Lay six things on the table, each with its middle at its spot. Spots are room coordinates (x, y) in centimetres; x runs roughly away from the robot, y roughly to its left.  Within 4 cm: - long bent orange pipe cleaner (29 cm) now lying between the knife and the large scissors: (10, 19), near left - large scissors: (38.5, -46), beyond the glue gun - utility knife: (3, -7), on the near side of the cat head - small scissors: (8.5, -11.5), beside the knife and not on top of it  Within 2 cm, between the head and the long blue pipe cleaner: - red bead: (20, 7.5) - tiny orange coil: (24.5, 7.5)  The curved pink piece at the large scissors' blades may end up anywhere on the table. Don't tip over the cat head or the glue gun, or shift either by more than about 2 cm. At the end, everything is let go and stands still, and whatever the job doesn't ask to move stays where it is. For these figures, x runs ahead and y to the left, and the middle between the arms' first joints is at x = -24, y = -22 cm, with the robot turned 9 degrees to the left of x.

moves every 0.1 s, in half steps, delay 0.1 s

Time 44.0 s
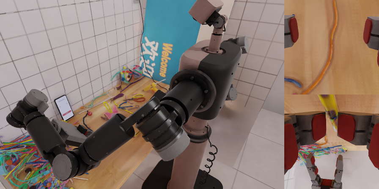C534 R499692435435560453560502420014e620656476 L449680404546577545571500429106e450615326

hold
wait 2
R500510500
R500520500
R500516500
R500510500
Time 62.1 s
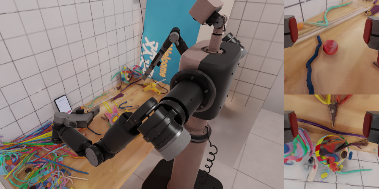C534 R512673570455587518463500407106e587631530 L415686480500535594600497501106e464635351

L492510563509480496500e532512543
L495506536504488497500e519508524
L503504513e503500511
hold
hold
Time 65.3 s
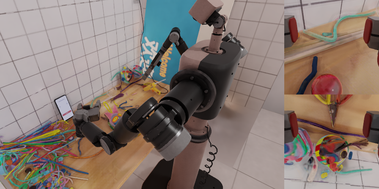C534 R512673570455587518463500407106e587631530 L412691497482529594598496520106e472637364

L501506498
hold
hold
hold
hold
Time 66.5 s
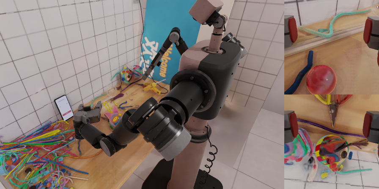C534 R512673570455587518463500407106e587631530 L415692496485529594598495518106e472638363

L508500493
L508500493500504500500
L506502497
L499496502
L499490502
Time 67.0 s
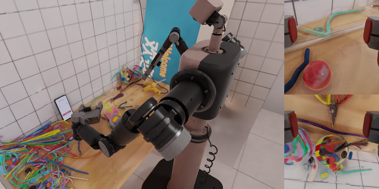C534 R512673570455587518463500407106e587631530 L416692495488529595599495514106e472638362

L500484500
L500484500
L500484500
L490488497494494499460
L483496494488488498460
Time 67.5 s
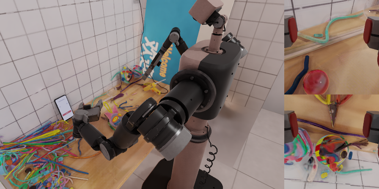C534 R512673570455587518463500407106e587631530 L416688495487530594599494516086e473640360

L483502494486488502500
L483504494487488503500
L488500496492492503500
L490500497493492501500
L487498495492490498500
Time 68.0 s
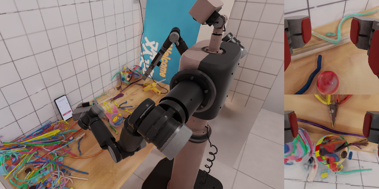C534 R512673570455587518463500407106e587631530 L411688493477540589596497527066e480644361

L490498497494492499500
L489498499497492501500
L489498499497492501500
L490498497496492500500
L492498498498494499500
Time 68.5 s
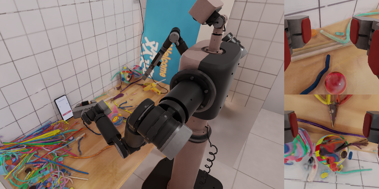C534 R512673570455587518463500407106e587631530 L408687492470544584594498535066e485645366

L492500498500494500500
L492500498497494501500
L494500499
L494498499500496500500e500502500
L495498497498494499500
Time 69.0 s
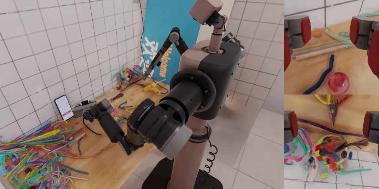C534 R512673570455587518463500407106e587631530 L405687491465546582592498540066e489645369

L496502498
L497498501
L496500498500498500500
L495500497499496502500
L496500500
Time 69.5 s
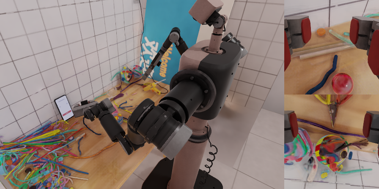C534 R512673570455587518463500407106e587631530 L404687491463546581591499542066e489645370

L497500501500496500500e493504492
L496500498e494504490
L498502499497498501500
L495500497
L494498499500496500500
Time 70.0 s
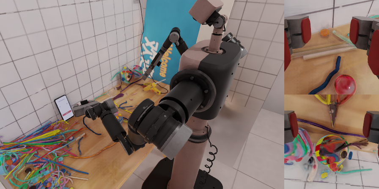C534 R512673570455587518463500407106e587631530 L403687491460547579589500545066e490645370

L496500500
L498500499e493502492
Le491504491
hold
hold
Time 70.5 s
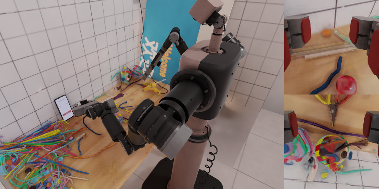C534 R512673570455587518463500407106e587631530 L402687490459547578589499546066e489645369

hold
L507500504500504500500
L514500507503508499500
L509500505503508499500
L510502503502508501500
L512502506502510501500
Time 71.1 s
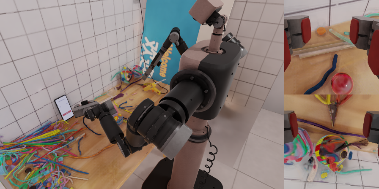C534 R512673570455587518463500407106e587631530 L405688491464547581591498542066e487645367

L509502505503508499500
L510502503503508499500
L515502506503510499500
L509502505503508499500
L510502503504508500500
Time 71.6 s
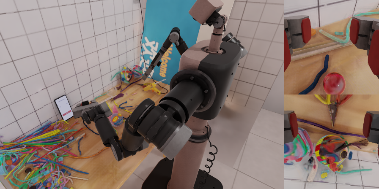C534 R512673570455587518463500407106e587631530 L408688493471544585594497534066e481645362

L513502505508510502500
L510504503506508501500
L512502504505508498500
L512500506509510500500
L510502503506506501500
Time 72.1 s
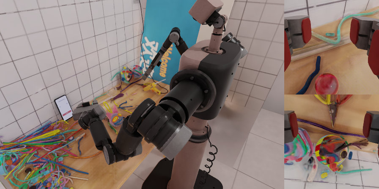C534 R512673570455587518463500407106e587631530 L412688495480537591597495524066e473642357

L510506503504506500500
L514504507509510500500
L507500504506508501500
L498498504504500497540
L493500505500496500540
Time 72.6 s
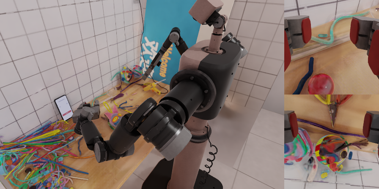C534 R512673570455587518463500407106e587631530 L414689496484532593598495518079e467638356

L494500508500496500513
L495502509500496500500
L494500508
L496500507502498501500
L495500504
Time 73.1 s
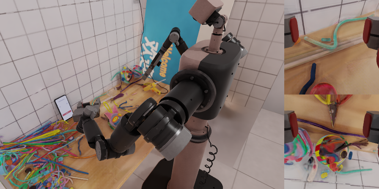C534 R512673570455587518463500407106e587631530 L413688498481532593598495521106e468638358

L499504502
L500506500
L500508500
L500506500
L500504500
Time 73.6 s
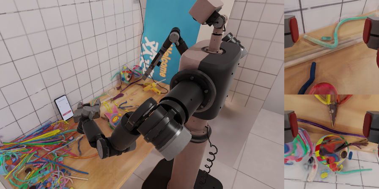C534 R512673570455587518463500407106e587631530 L412690499480531593597495522106e469638359

hold
L498504499
L498504499
L500504500
L500506500
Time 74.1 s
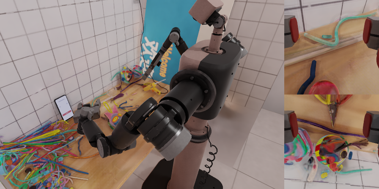C534 R512673570455587518463500407106e587631530 L412691499480531593597495522106e469637361

L500504500
L500504500
L500506500
hold
L499502497
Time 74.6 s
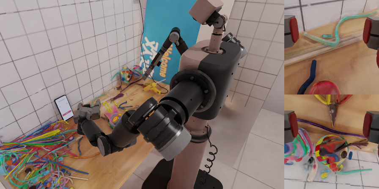C534 R512673570455587518463500407106e587631530 L412691499480531593597496522106e470637362

L499504497
L501506498
hold
hold
hold
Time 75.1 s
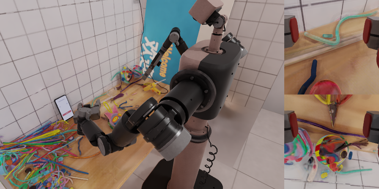C534 R512673570455587518463500407106e587631530 L412692499480531593598497522106e470637362

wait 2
L501502498
L502502496
L503502495
L503502495
L504502497
L504502497
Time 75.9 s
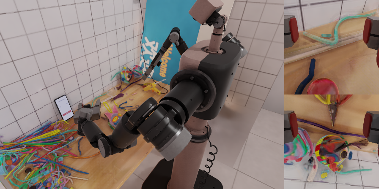C534 R512673570455587518463500407106e587631530 L412691498480530593597495522106e470638361

L505500496498502499500
L505502496
L505502496
L505500496
L505502496
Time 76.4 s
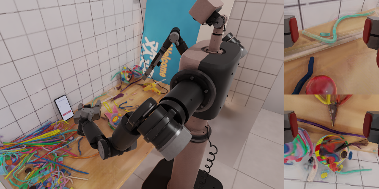C534 R512673570455587518463500407106e587631530 L413691498481531593598495521106e470638359

L504502497501502498500
hold
hold
hold
hold
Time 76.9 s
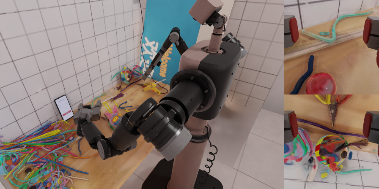C534 R512673570455587518463500407106e587631530 L414691497482531593598495520106e470638359

L504502497
L505502496
L505502496
L505502496498502499500
L502502496
L502500496
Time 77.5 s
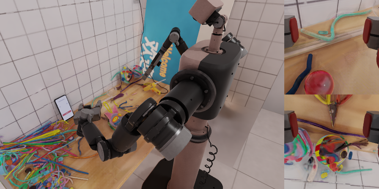C534 R512673570455587518463500407106e587631530 L414691497483531593598495520106e470639358

L505500496
L505502496
L505502496
L504500497
L504502497500502500500
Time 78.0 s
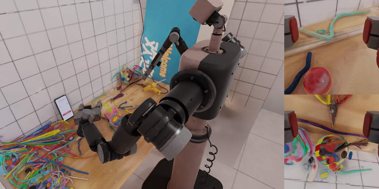C534 R512673570455587518463500407106e587631530 L415691496483531593598495520106e470640356

L505502496
L503500495
L504502497
hold
hold
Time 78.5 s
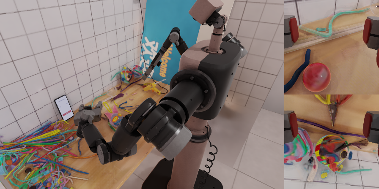C534 R512673570455587518463500407106e587631530 L416692495484531594598495519106e470640355

hold
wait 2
L502490501
L501482503
L499488506
L494492508
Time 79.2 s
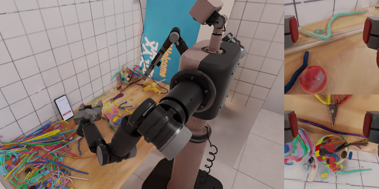C534 R512673570455587518463500407106e587631530 L416691495484532593598494519106e469640355

L493496510
L492498512
L494500508
L495502504
L499508502
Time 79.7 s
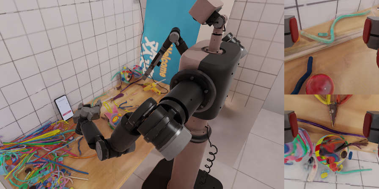C534 R512673570455587518463500407106e587631530 L414691497484532593598495519106e468638358

L499508502
L500506500
L499506497
L501506498
hold
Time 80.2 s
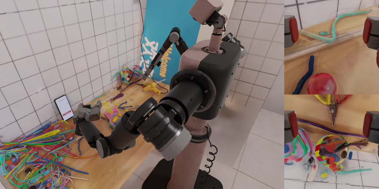C534 R512673570455587518463500407106e587631530 L414691497484531593598496519106e469637360

L501502498
L502502496
L505502496
L505502496
L504502497
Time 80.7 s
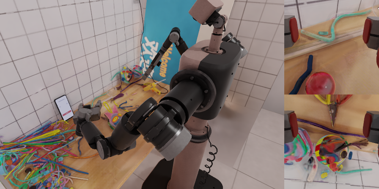C534 R512673570455587518463500407106e587631530 L414691497483531594598495519106e469638359

L504500497
L505500496
L505502496
L504502497
L502502496
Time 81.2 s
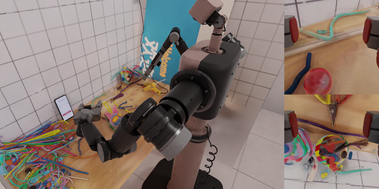C534 R512673570455587518463500407106e587631530 L415691496483531594598495519106e470639357

L502500496
L504500497
L505502496
L505502496
hold
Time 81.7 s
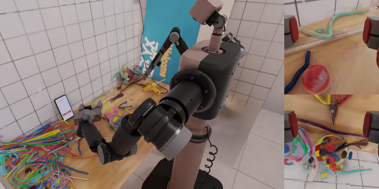C534 R512673570455587518463500407106e587631530 L416691495483531594598495519106e470640356

hold
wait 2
L499496502
L500492504
L501490503
L500484500
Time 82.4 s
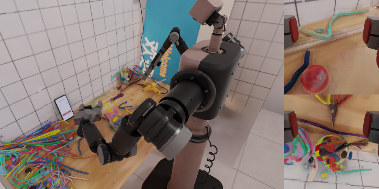C534 R512673570455587518463500407106e587631530 L416691495484532593598494519106e470640355

L501484498
L500486500
L488492496497498501460
L480496492495494502460
L480498492494492503500
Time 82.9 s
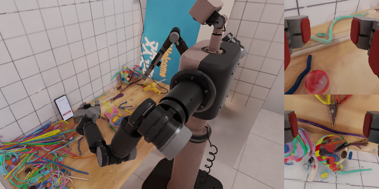C534 R512673570455587518463500407106e587631530 L415688494483533593598494520064e470641353

L481500493494494503500
L485498494497494501500
L485498494497494501500
L487498495496494503500
L490498497
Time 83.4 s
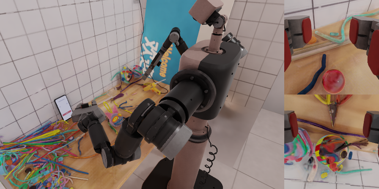C534 R512673570455587518463500407106e587631530 L410688492476537590596497527065e474644354

L492498498497498501500
L488498496497496501500
L490498497
L492500498497496501500
L490498497
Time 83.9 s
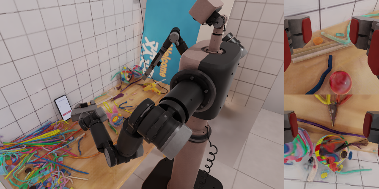C534 R512673570455587518463500407106e587631530 L407688492473539588595498530065e476645356

L492496498
L492498498499498502500
L492498498
hold
L496500498497496501500
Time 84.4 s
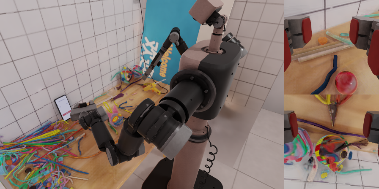C534 R512673570455587518463500407106e587631530 L405688491471539587595499532065e478645358

L496500498496492500500
L496498498496492498500
L497498501496494498500
L497498501496496500500
L496498500497494501500
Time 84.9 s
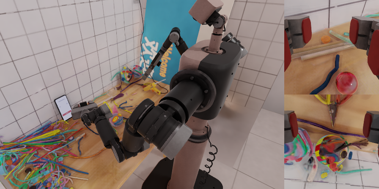C534 R512673570455587518463500407106e587631530 L404688491466544583592499538065e483646363

L496498500498494499500
L498498499496494498500
L496498498496494500500
L496498500497494501500
L496498500498492499500
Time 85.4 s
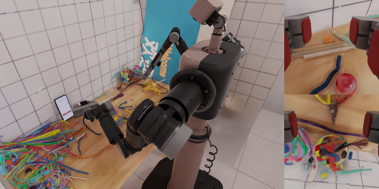C534 R512673570455587518463500407106e587631530 L403687490461546580590500543065e487646367

L498498499496494498500
hold
hold
hold
hold
